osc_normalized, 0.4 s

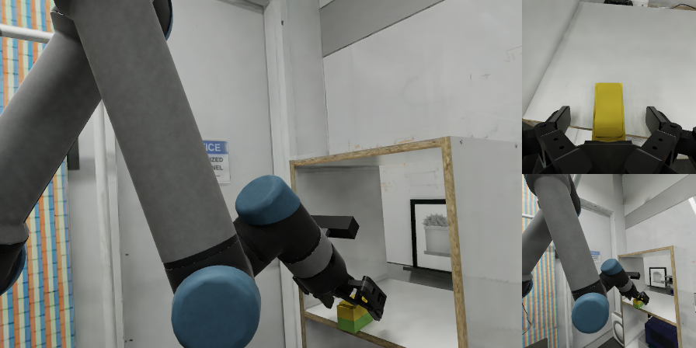R 608 -77 32, 70 12 -71, 16 -99 -1, 85. Camera 151 -467 252, 59 81 4, 81 -58 -7

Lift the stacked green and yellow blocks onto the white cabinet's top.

[0.018, 0.002, -0.013, 0.000, 0.000, 0.000, -1.00]
